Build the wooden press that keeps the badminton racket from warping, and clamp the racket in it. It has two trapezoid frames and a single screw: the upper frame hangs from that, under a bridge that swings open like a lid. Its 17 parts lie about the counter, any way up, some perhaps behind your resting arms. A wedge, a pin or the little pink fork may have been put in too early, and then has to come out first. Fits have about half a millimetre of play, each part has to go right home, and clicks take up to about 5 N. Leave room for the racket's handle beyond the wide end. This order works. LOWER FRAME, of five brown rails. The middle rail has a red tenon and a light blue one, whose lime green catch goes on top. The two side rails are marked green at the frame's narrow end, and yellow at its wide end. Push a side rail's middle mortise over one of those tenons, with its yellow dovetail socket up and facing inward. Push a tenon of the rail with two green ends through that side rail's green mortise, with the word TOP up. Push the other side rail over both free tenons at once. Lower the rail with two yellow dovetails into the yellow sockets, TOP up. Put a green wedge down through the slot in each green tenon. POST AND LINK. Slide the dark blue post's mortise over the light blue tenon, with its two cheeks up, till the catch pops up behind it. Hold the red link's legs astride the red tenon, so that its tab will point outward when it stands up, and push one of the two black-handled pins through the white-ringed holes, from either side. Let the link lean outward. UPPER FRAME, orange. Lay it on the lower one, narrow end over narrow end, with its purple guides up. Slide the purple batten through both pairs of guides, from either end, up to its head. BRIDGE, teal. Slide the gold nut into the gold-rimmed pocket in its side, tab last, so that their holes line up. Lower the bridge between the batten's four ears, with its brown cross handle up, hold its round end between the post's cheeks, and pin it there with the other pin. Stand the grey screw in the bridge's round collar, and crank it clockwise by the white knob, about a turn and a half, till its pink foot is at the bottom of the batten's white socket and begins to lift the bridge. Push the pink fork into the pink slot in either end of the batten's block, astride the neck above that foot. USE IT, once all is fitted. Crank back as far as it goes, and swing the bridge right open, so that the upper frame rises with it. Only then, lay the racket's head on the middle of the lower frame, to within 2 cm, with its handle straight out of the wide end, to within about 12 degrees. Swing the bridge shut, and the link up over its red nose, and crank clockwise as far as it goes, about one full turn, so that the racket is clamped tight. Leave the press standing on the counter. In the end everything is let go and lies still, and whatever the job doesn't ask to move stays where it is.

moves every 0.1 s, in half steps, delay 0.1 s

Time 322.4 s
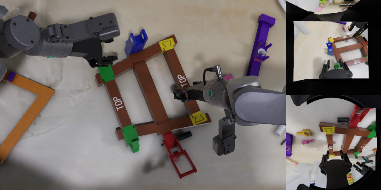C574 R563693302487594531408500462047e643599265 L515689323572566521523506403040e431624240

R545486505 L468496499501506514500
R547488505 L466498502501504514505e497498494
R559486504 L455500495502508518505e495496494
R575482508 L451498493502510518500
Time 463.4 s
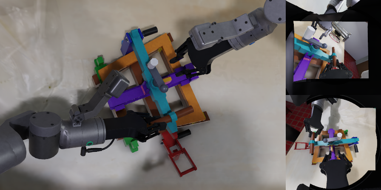C574 R548677310438574475461497592027e638602268 L545682278595525517529432433017e426619232

R423410498507498511506
R456444501505498506505
R486480500
hold
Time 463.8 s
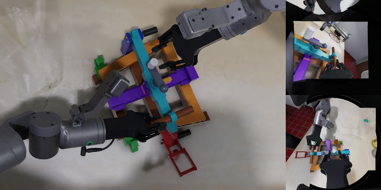C574 R536663309434571477460492591033e635598269 L545682278595525517529432433017e426619232

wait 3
R498514500
R494524499
R492528497
R496518498
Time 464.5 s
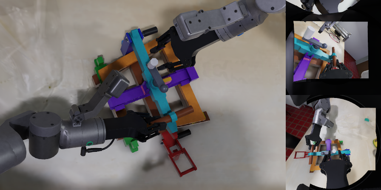C574 R536666309434572477460492591033e634599269 L545682278595525517529432433017e426619232

R496514498
R494514501
R494516499
R496514498
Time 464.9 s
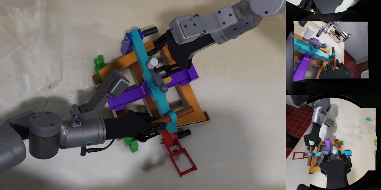C574 R535669309434571477460493591033e633600270 L545682278595525517529432433017e426619232

R496514498
R496514498
R496512500
R498506500500500502474
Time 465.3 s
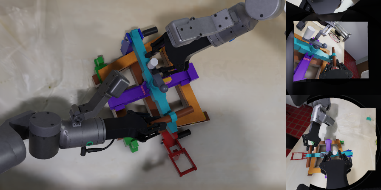C574 R534671309434571477460493591033e633601270 L545682278595525517529432433017e426619232

R500502500500500502474
R500502500500500500483
R500500502500500500490
R500500502500500500490
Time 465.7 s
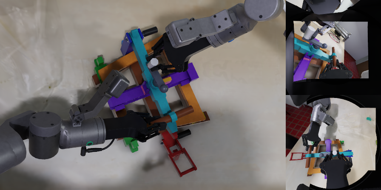C574 R534672309434571477460492591018e632602270 L545682278595525517529432433017e426619232

R500500502500500500490
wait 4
R489500489 L498498500
R476498480 L498496500
R474498469498500498490 L500494500
R478498462 L500494500
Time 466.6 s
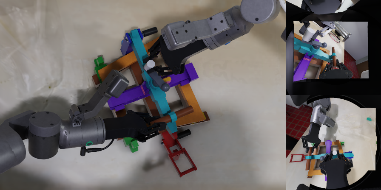C574 R531672307434571477460493592018e632602270 L545682278595525516529432433017e426618232

R487496457 L500494500
R497496456496498500490 L500492502
R507494457 L500490502
R514496460 L500490504
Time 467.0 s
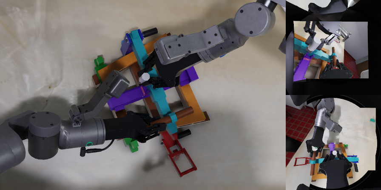C574 R529672299434571475460494591018e634601269 L545681278595525516529431433017e425618232

R522494465498500498490 L500490504
R529494471 L500488504
R534492480e536506480 L500488504
R537492486498500498490e534510480 L500490504
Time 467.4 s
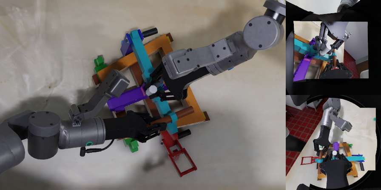C574 R534671292435572474460496591018e640600266 L545680278595525516530431433017e425618231

R538490498 L500490504
R539490504 L502488502
R523492504 L500492502
R517492508498500500490 L502490502
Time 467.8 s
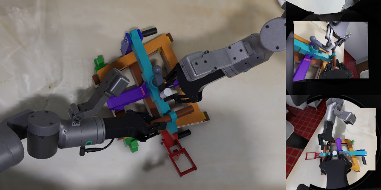C574 R541671292436572474460498592018e645601263 L545680278595526516530431434017e425617231

R517492510 L502490502
R522492514 L502492504
R513494511 L500494502
R507494509 L500494504
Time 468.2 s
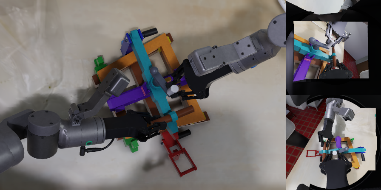C574 R545670294436572473460499592018e646601262 L545679278595525516530431434017e425617231

R507494509 L500494502
R507494511 L502496502
R505494510 L502496502
R505494510
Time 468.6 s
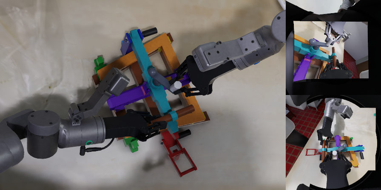C574 R547670296436572473460499592018e647601262 L545679278595525517530431433017e425617231

R505496510
R503496508
R500496502
hold
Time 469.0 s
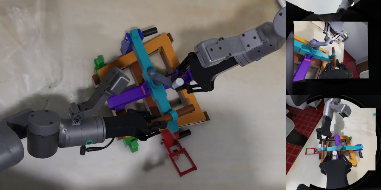C574 R547670297436572473460499592018e646601263 L545679279595525517530432433017e425617231

R498496498
R498496498
R500496498
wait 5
R501500514
R505500528
R502500538
R496500537
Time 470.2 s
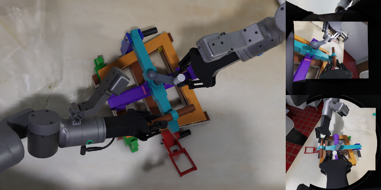C574 R548669301436572473460499591018e645601263 L545679279595525517529432433017e425617231

R496500521
R492500517
R490500517
R488500519
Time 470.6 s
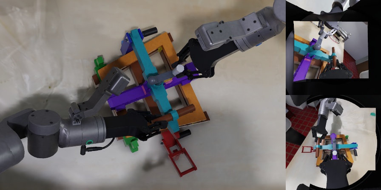C574 R547669305436572473460498592018e642601265 L545679279595525517529432433017e425617231

R493502511
R493502507
R491502507e487486507
R489502507e483484508
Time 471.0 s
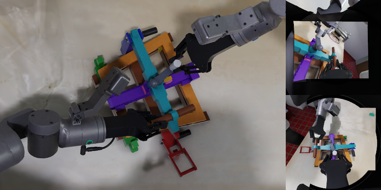C574 R546669308435571473460498592018e639601267 L545679279595525517529432433017e425617231

R489502509
R489502509
R492502505
R496502502
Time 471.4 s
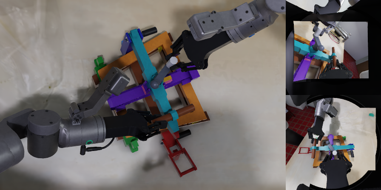C574 R544669309436572473459499591018e636600268 L545679279595525517530432433017e425617231

R496502502
R496502502
R496502502
hold
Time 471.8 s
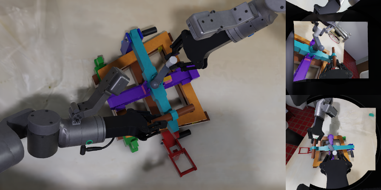C574 R544669309436572473460499591018e636600269 L545679279595525517530432433017e425617231

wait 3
R494502503
R488500503
R485500506
R485500506
R490500503
R496502502 L502498496
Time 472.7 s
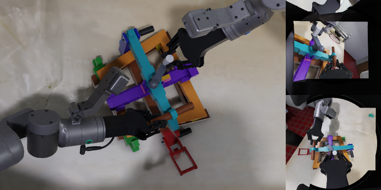C574 R542669310436572472459499591018e634600269 L545679279595525517530432433017e425617231

R496502502 L502498496
R496502502 L502498496
R498502502 L502498496
R498502502 L502498496
R498502502
R498502502
R498502502
R498502502
R498502502
R498502502
R498502502
R498502502500502500515
R498502502500502500515
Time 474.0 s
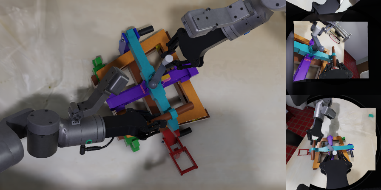C574 R541669310436571472459499591019e634600269 L545679279595525517530432433017e425617231

R500502502502500500512
R502504500
R502504500
R502504500
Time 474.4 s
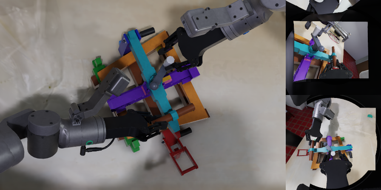C574 R541668310435571473460498592032e634600269 L545679278595525516529432433017e425617231

R504502500
hold
hold
R510476503
R519448506
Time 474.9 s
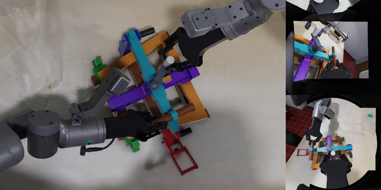C574 R542668310436572473460498591032e634599269 L545679278595525516529432433017e425617231

R521436512
R519440512
R511466507
R502486504
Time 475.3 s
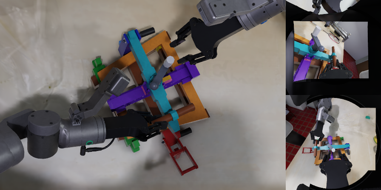C574 R545658312436572473459498591032e636596268 L545679278595525516529432433017e425617231

hold
hold
R523506506508494497500 L497472508506498503490
R543514511515488494500 L494444517511498507490
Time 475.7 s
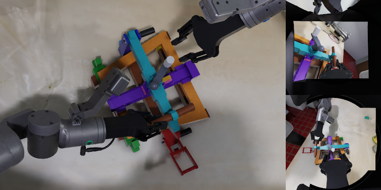C574 R546658312436572473459497591032e636595268 L545678278595525517530432433017e425617230

R556518516517486492500 L494424521515500508490
R533512511512490495500 L496450515511500505490
R533512511512490495500 L494452519513498505490
R545516511517486492500e507480493 L489444525513498509490
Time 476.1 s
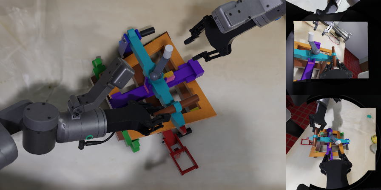C574 R554661314441577476451490586032e638594266 L544668281594528519533438429017e423613226

R556518516519486492500e511478489 L488428534517500510490
R558518516519486492500 L484432540517500510490
R556520516519484492500 L483434546517500510490
R554520514519484492500 L481436548517500508490
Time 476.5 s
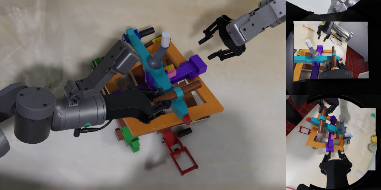C574 R565665317448583480441482578032e641591265 L541656287592533521537448423017e422610223

R554518514519484492500 L476440555517498508490
R556518514519484492500 L474444557517498508490
R554518514519486492500e515482486 L474448559519498506490
R552518515519486492500e515482486 L472452561519498506490e503504510
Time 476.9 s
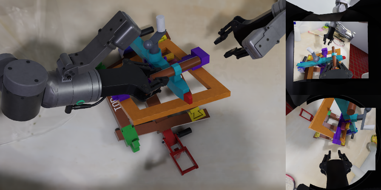C574 R576669320455588487431475568032e644590262 L537646296590536525540458418017e422608224

R556518514519484492500 L469456564517498508490e504506516
R554518514519484492500 L469460566517498506490
R554520512519484492500 L469466568517498506490
R554518512519484494500 L465470572517498508490
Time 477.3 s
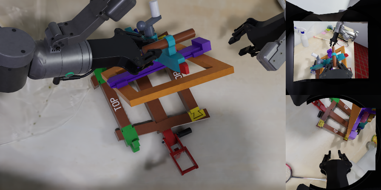C574 R587673324462592496422471555032e647589259 L532638307588537529541470414017e423608227

R554518512517486494500 L466472574517498508490
R554518512517486492500 L464478576517496506490
R552518513519484492500 L462486576517496506490
R552518513519484494500 L462490575517496508490
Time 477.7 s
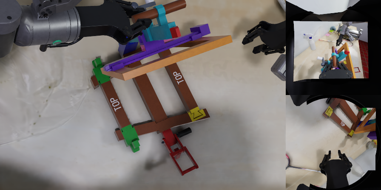C574 R599676327467594505415468541032e652590256 L526634320586538533542482411017e425607232

R551520511519484494500 L462498575515496508490
R553520510517484492500 L462504575515498508490
R549518511517484492500 L462508575515496508490e515514531
R550518513517486494500e527528475 L462516573515496506490e515518531
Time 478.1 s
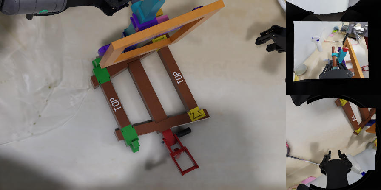C574 R610680330472595515409469526032e657592251 L519634334584539537542495409017e427607238

R549520511517486494500e529532471 L462522573515496506490
R549522511517486494500 L463524570515496506490
R547522509517484494500 L467530566513498507490
R551520511519484494500 L465536564513498509490
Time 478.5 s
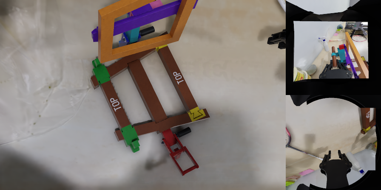C574 R621684333475594525405472511032e662597246 L513637347583538542542507410017e431609243

R551520511517484494500 L467540564513496509490
R556522512519484494500 L478526539507496505490
R564524515523482491500 L490514515
R551522509517488492500 L496506502
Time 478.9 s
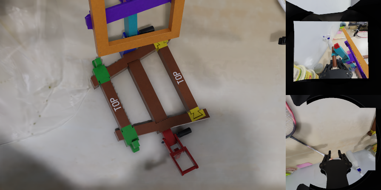C574 R632688337476590536403477494032e666600241 L509642356581538545543515411017e434611248

R551522509515488492500 L496506502
R558522514521482492500 L496506502
R557524508515486494500 L496506502
R555524506515488492500 L496506502
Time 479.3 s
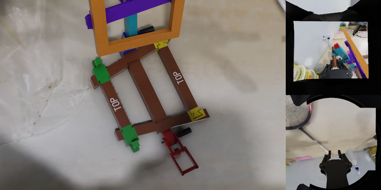C574 R643691340477586546403484481032e668602237 L509642356581538545543515411017e434611248

R554520512519486492500 L496506502
R553524506515488492500 L498504500
R532516503508494495500
R525512503506494497500e502516496
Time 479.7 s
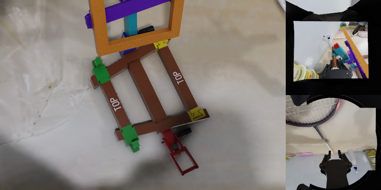C574 R652695342476581554405492470032e669603235 L508642356580538546543515411017e434611248

R525510505508492497500e502516496
R529514505508494497500
R523510504508494497500
R518510502506496497500
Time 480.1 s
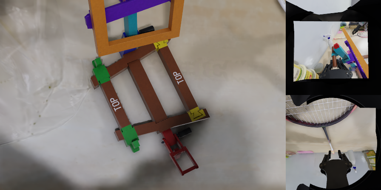C574 R657696343475578557406496465032e669606235 L508642356580539546543515411017e434611248

R514508500504496498500
R514508500
R512508501504496498500
R510508501504496498500
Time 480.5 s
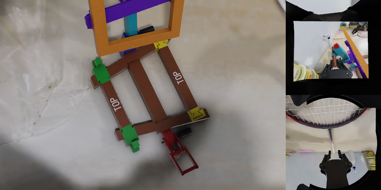C574 R660697344475576559407498463032e669606235 L508643356580539546543515411017e434611248

R510508499
R506504499
hold
hold
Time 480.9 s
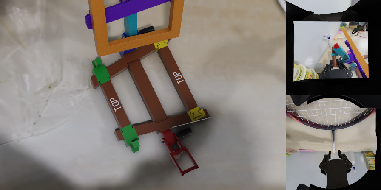C574 R661698344474576560408499462032e669607236 L508643356580539546543515411017e434611248

hold
R495520507502498498500
R493536513
R493540513
R497532510
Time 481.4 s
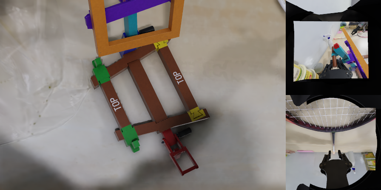C574 R660702346474575561408500461032e668609238 L508643356580539546543515411017e434611248

R497520506
R498516504
R498514504
R496514504
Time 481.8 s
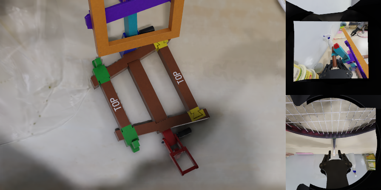C574 R660706347475576560408500461032e666611241 L508643356580539546543515411017e434611248

R496514504
R497512506
R498512504
R498510504
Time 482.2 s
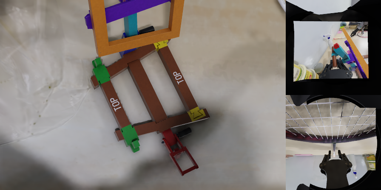C574 R659709348475576560408500461032e664613243 L508643356580539546543515411017e434611248

R498506502500498502468
R498502502500498502468
R502502502500500500479
R500500502500500500492
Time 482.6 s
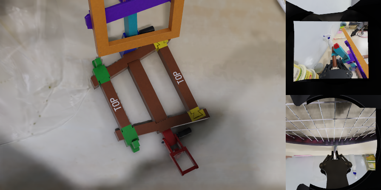C574 R659710349474576560408500460009e664613244 L508643356580539546543515411017e434611248

R498500500500500500491
R498500500500500500491
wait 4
R496464498500504500491
R490426497500508500491
R472424497502520500491
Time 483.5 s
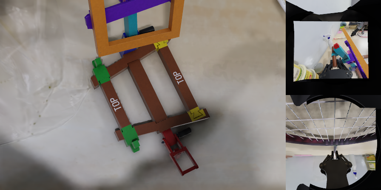C574 R659707348475576559408500462009e665612242 L508643356580539546543515411017e434611248

R453446495502528502491
R432468485500530504491
R436472487500534502491
R432476485498534502491
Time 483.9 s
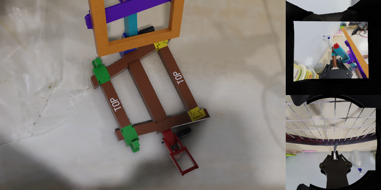C574 R651698346489576564401500484009e669607235 L508643356580539546543515411017e434611248

R432476485500534502491
R432478485500534502491
R430482483500532502491
R432486485500532502491e481520532
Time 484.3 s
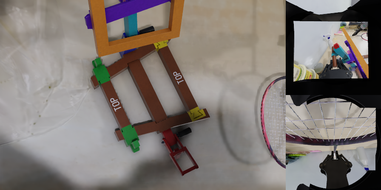C574 R639694342506577563401499511009e668607237 L508643356580539546543515411017e434611248

R432490485498534502491e474524541
R432494483498536502491
R430496485500534502491
R432500485500534502491
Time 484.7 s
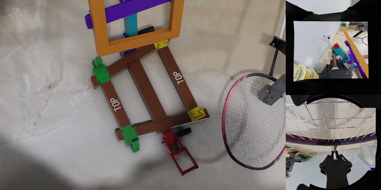C574 R627692339523578559407499537009e663611245 L508643356580539546543515411017e434611248

R434502485498534500491
R434504485498534500491
R434506487500536502491
R436510485498536502491
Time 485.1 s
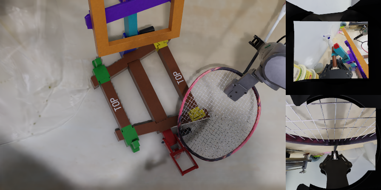C574 R615693335537578550420499560009e651613258 L508643356580539546543515411017e434611248

R440510486500536500491
R447498498504534496491
R447500496502534496491
R468496501502520496491e425464528
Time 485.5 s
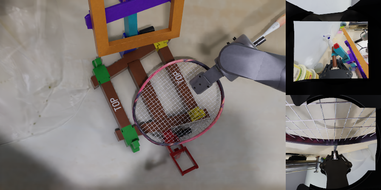C574 R602696330547580537439500579009e632605270 L508643356580539546543515411017e434611248

R474498505504516498491
R476506499502520500491
R467510493500520500491
R484504498500512498491e455486509
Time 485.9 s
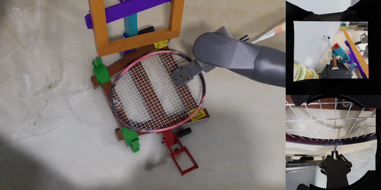C574 R596697329552580529451500587009e619602274 L508643356580539546543515411017e434611248

R494508505
R499512508504502498491
R498516502
R498514502502502500491e476490503
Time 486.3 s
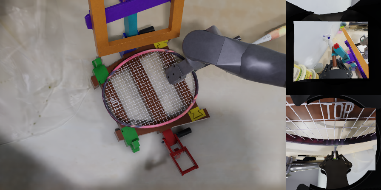C574 R594700328554579527454501589009e613602275 L508643356580539546543515411017e434611248

R498512504e474486503
R501504510502502498491
R501508506
R500510502
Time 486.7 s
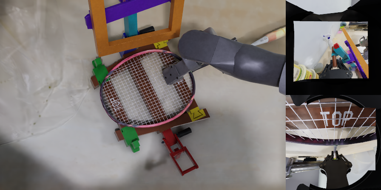C574 R593702328555579527456500590009e610601276 L508643356580539546543515411017e434611248

R500506500
Re492492501
Re494492501
R503494506
